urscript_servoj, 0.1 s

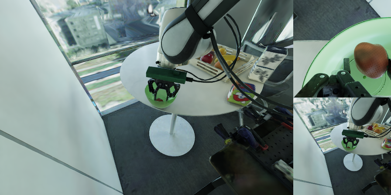R joints 20 25 12 -120 16 145 60, 477 341 40, -11 22 -97, 69 72 9, 51. Camera 153 539 448, 65 -26 -71, -44 -90 -8
servoj([0.3535, 0.4335, 0.2040, -2.0996, 0.2874, 2.5240, 1.0544])
rq_move(106)

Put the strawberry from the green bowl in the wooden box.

servoj([0.3329, 0.4597, 0.2282, -2.1051, 0.3311, 2.5744, 1.0143])
rq_move(107)
